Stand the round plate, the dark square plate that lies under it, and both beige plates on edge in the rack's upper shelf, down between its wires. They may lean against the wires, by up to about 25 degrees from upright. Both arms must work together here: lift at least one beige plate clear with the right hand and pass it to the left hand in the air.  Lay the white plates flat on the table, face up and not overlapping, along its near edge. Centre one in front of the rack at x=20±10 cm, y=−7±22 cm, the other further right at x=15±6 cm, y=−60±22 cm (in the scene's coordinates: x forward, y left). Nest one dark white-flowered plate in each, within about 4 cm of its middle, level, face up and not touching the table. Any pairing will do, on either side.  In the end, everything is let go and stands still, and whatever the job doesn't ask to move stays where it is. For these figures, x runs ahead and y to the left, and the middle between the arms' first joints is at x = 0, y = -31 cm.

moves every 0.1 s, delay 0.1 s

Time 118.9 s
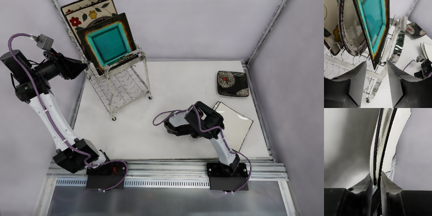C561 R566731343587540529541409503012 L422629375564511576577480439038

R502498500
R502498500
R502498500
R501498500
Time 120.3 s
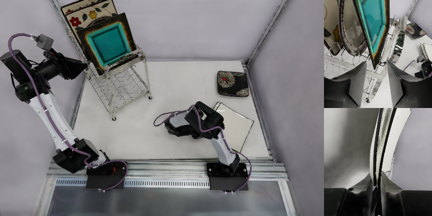C561 R568731342587540528539408507012 L422629375564511576577480439038

R528503501503480501490
R527505506504477502490
R525507510505474502490
R523509513506473502490
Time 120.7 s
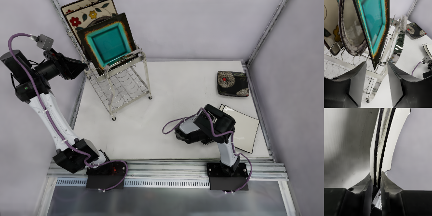C561 R580731336584541536538409515012 L422629375564511576577480439038

R517511516507474503490
R511512519509476503490
R503514522510480504490
R497515523511483505490
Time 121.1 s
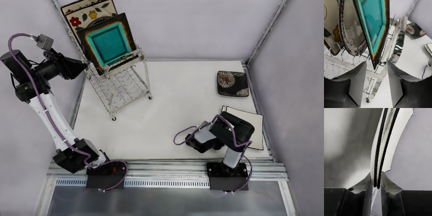C561 R592732333575542552531409528012 L422629375564511576577480439038

R493515524512486507490
R492514523513488508490
R487512523514491510514
R483510523514494510511
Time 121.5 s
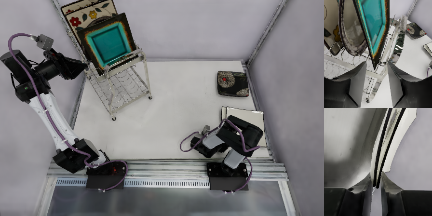C561 R596734333570541558526409534012 L422629375564511576577480439038

R481508522514497511510
R485503519512498507500
R487502516511498506500
R488501515511499505500
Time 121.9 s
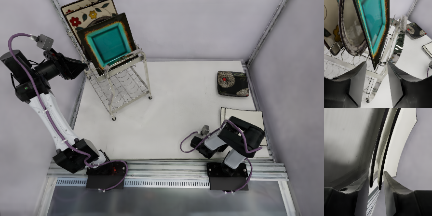C561 R594737335566543562529410531023 L422629375564511576577480439038

R487500512510499505500
R486498508509499505500
R480495500508500505500
R476492492506500504500
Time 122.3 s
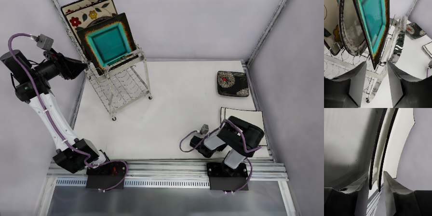C561 R592736336565541564531409527023 L422629375564511576577480439038

R475487484504500503500
R479485477503503503500
R484481476501506503500
R487479479500509502500
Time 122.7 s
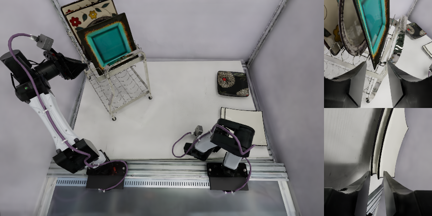C561 R583732334561539569530408525023 L422629375564511576577480439038

R493480492499515501500
R496484503499520500500
R499489516498524500500
R501494524498527499500
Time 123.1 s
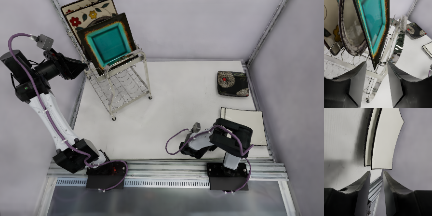C561 R579726334568539562534408520023 L422629375564511576577480439038

R501497527497525499500
R499498527497521498500
R499499520497515498500
R501501514497511498500
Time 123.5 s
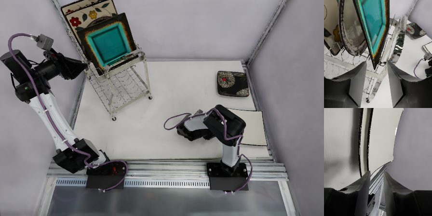C561 R579724344583539540538408509023 L422629375564511576577480439038

R503504510497508499500
R504506509498507500500
R502506507499505500500
R501507505
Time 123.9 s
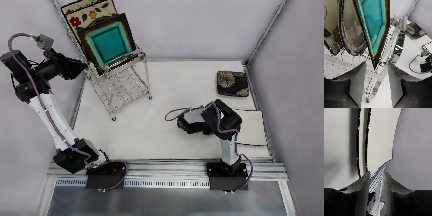C561 R581725347587538532537408508023 L422629375564511576577480439038

R501508504
R502509504
R503511505
R503513505
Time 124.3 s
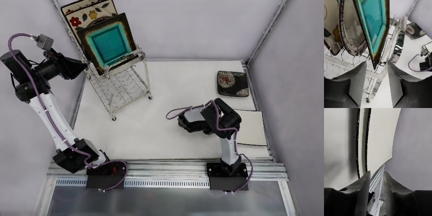C561 R582726348587538531537407509023 L422629375564511576577480439038

R502512504
R501510502
R500508502
R500508501
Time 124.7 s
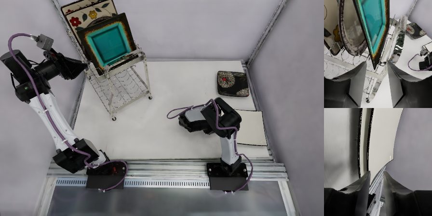C561 R583727348587538531537408509023 L422629375564511576577480439038

R500507501
R500507501
R500506501
R500504501
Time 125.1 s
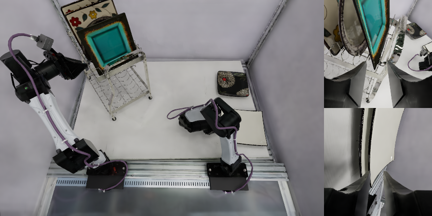C561 R583728349587538531538408508023 L422629375564511576577480439038

R500502500
hold
hold
hold
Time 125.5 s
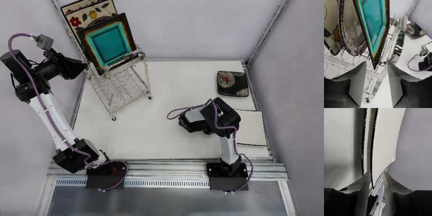C561 R583729349587538531538408508023 L422629375564511576577480439038

R507501496499502500500
R514501493499504500500
R520503490500505500500
R520503491501505501500
R512505496502503502500
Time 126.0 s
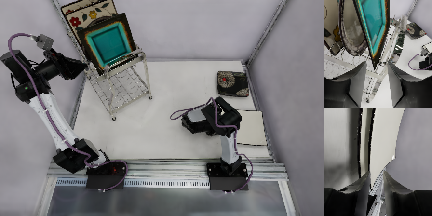C561 R588730346589537527536407509023 L422629375564511576577480439038

R504505502504501503500
R500507505504500503500
R500509504504500503500
R500508503502500502500
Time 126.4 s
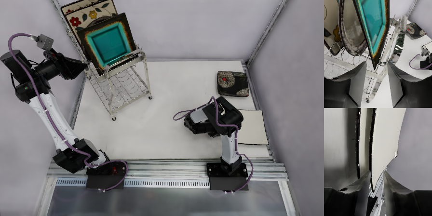C561 R590732345589538526537407507023 L422629375564511576577480439038

R500508503
R499506502
R499505502
R503506502502501502500
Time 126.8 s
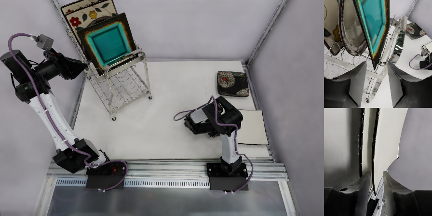C561 R591733346589537527536407508023 L422629375564511576577480439038

R507506503502502503500
R510507503502502503500
R510508504502502504500
R509509505504502505500
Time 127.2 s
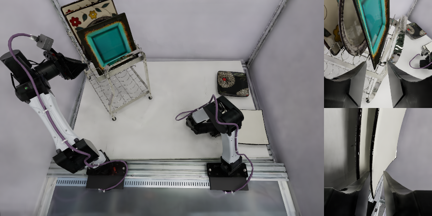C561 R594733346590535526534406511022 L422629375564511576577480439038

R509509507506502505500
R505508508507501506500
R500508508508501506500
R496508509509501506479
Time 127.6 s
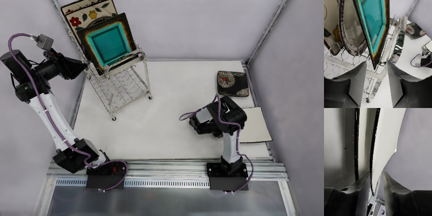C561 R598733345590535524533407514022 L422629375564511576577480439038

R495507509509501506479
R496505508508501505487
R497503505505501504500
R496502505504501504500
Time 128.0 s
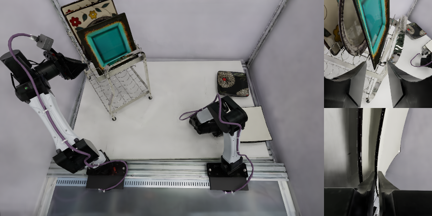C561 R597735347589536526535407509005 L422629375564511576577480439038

R496502504503501504500
R495500502502501503496
R494499501502501503496
R489496499
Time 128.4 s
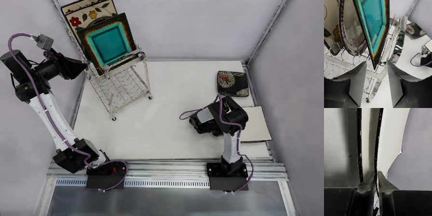C561 R597735347589537526536407507005 L422629375564511576577480439038

R485494497
R476492495
R471491492
R478493491
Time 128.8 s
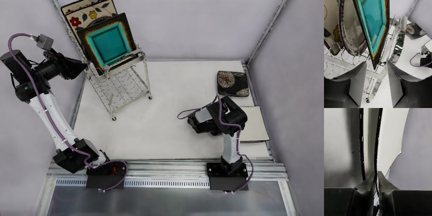C561 R593734348588539527539408506005 L422629375564511576577480439038

R482494488498502499496
R487495486497503497497
R486494486497503497497
R487495487497503497497
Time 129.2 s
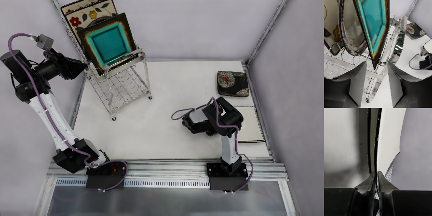C561 R587733347587540529540409504005 L422629375564511576577480439038

R489496487497503497497
R490496488497503497497
R491496488496503497497
R490496488496503497497
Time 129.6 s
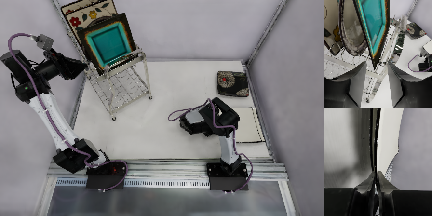C561 R584732346587539529540408504005 L422629375564511576577480439038

R490496488497503497497
R491497488497503497497
R494497489497503497497
R497497490497503497497
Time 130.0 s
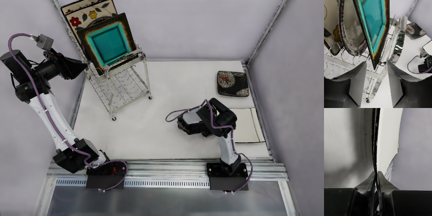C561 R581731345587539529540408504005 L422629375564511576577480439038

R498498491497503498497
R498498491497502498497
R498498491496502497497
R499498491496502497497
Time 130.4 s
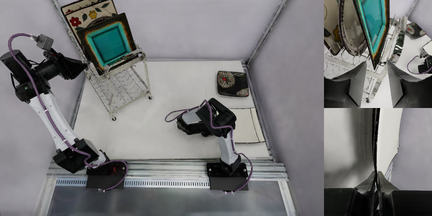C561 R580731345587539529540408504005 L422629375564511576577480439038

R500498493497502498497
R502498494497502499497
R502498496
R502498497
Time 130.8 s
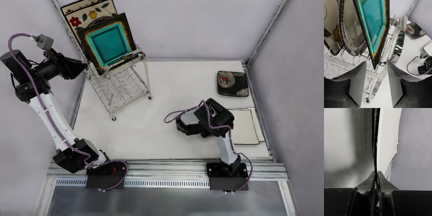C561 R580731343588539526539408504005 L422629375564511576577480439038

R502498499
R502498499
R502499500
R501499501
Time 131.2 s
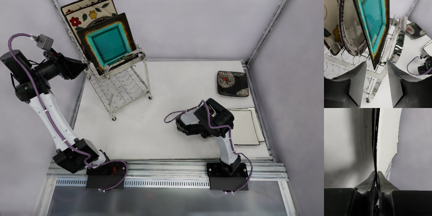C561 R580731343589539525539408505005 L422629375564511576577480439038

R501499501
R501499501
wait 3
R501499500499499499522
R501499501500499499522
R500499501500499499519
hold
hold
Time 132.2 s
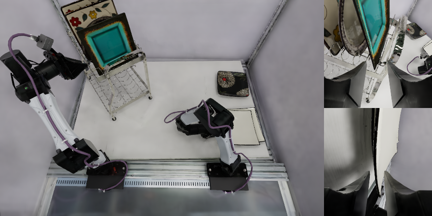C561 R580731342589539525539408506025 L422629375564511576577480439038

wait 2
R502500502
R503501502500498500500
R507503503500496500500
R510505504501494500500
R513508506502492500500
R512508509504491502500
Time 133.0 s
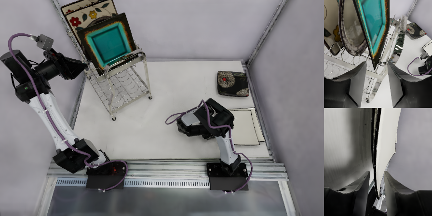C561 R583732341589537526536407510025 L422629375564511576577480439038

R510508511505491503500
R508508512505491503500
R504506512506493503475
R501504511505495503475
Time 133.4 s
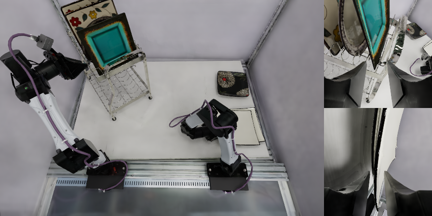C561 R587734342587538531536408514016 L422629375564511576577480439038

R499502511506497503485
R497503510506498504492
R497503509506498503492
R497503509505498503492
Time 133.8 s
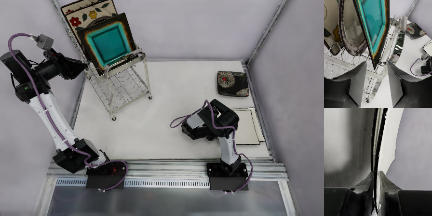C561 R587734342587537532535407513010 L422629375564511576577480439038

R497501508505498503492
R497498507504498503492
R497490505504499499492
R497481503503499494492
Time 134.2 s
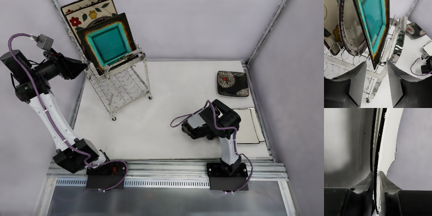C561 R587733343586538534536408512010 L422629375564511576577480439038

R495473503502496488492
R493465504501494482492
R485466504499486482492
R479467506498479482492
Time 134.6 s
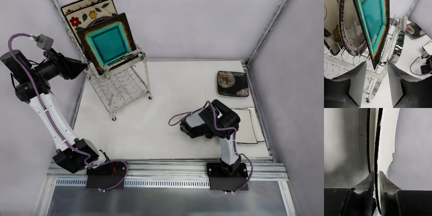C561 R583731345586535537535406507009 L422629375564511576577480439038

R473469509498473485492
R467471513499470487492
R464472514499468488492
R460475515500467489492
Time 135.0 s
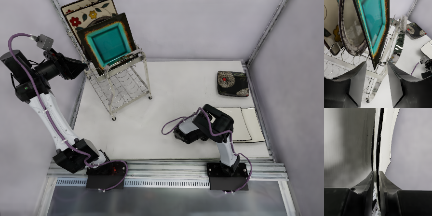C561 R574729345577533554530406515009 L422629375564511576577480439038

R455479513501466490492
R453483511502466490492
R466486509503475492492
R464489506503476494492
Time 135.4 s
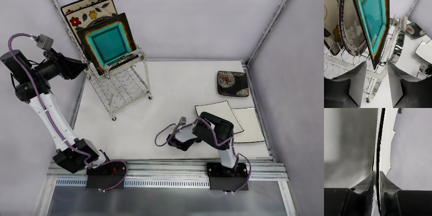C561 R560727346559532574522405524009 L422629375564511576577480439038

R461491504504477495492
R465491502504479495492
R461492499504478496492
R460491497505478495492
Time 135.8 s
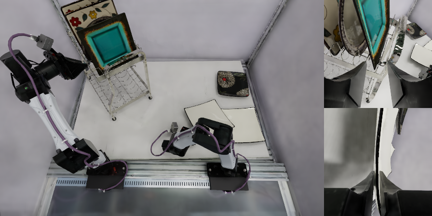C561 R550729346545535583520406529009 L422629375564511576577480439038

R462489497505479495492
R459487494505478494493
R458486493506479493493
R458485491506479494493
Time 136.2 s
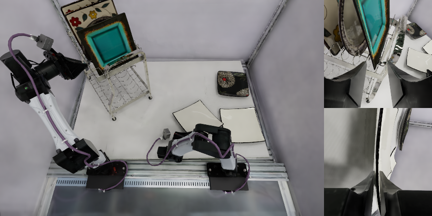C561 R540731343530537588516407533009 L422629375564511576577480439038

R453485489507480496493
R448486487507480498493
R445486486506481500492
R457487490507485499493
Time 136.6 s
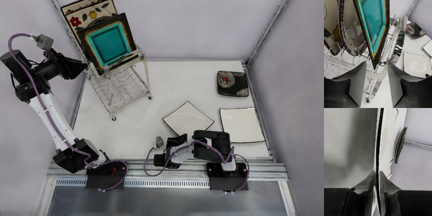C561 R528731338513537592508407536009 L422629375564511576577480439038

R460487489506486498493
R460487488506487498493
R453487485506485498493
R459487487506488499493
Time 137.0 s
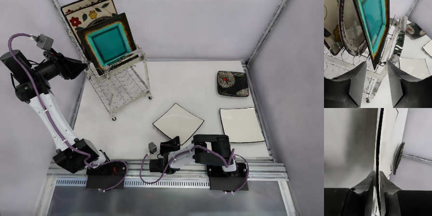C561 R516730334499539592503408539009 L422629375564511576577480439038

R458486487506488499493
R458486487506488499493
R456486486506488499493
R459485487506489500493
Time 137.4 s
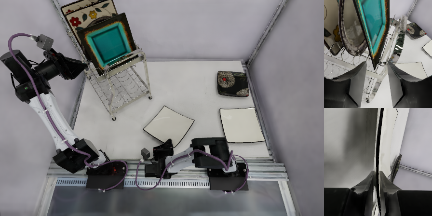C561 R507730330490540591499408540009 L422629375564511576577480439038

R462485489506491501493
R468485492506493501493
R472485494507494501493
R474485494507495501493
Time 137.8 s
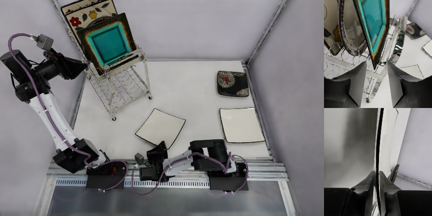C561 R497729327481542589494409541009 L422629375564511576577480439038

R477485494507496502493
R477485494507497503493
R479485495507497504493
R479485495507498504493
